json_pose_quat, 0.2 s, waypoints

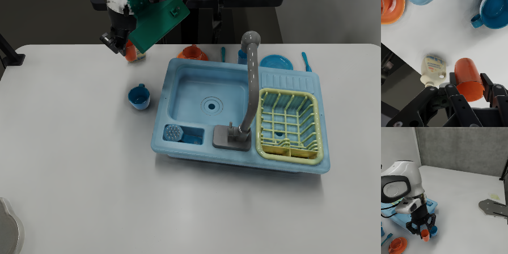R 403 -170 136, -21 -22 -95, 76 -65 -2, 38. Camera 867 -19 590, -46 0 -89, 1 100 0
{"arm": {"position": [0.403, -0.170, 0.136], "rotation": [0.054, 0.898, 0.413, -0.142], "gripper": 0.038}}

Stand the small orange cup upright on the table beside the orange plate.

{"arm": {"position": [0.368, -0.123, 0.105], "rotation": [0.053, 0.929, 0.335, -0.148], "gripper": 0.000}}
